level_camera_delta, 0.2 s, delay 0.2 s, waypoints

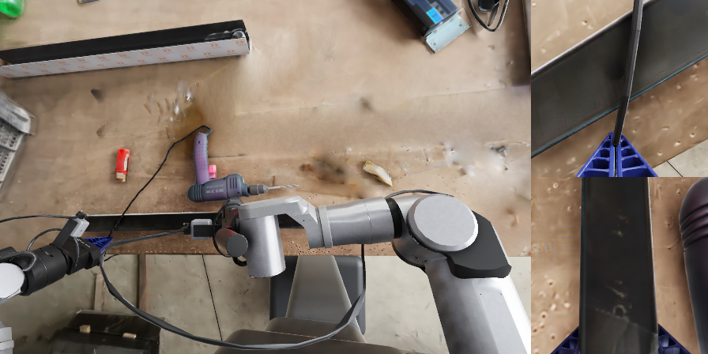R -233 679 -73, -57 82 -2, -4 0 100, 46. L -591 670 -133, 11 97 23, 90 0 -44, 4. Camera 703, -18 98 6, 98 18 0

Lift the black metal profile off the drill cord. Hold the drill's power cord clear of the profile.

R500500499499500499455 L499484500501500499496
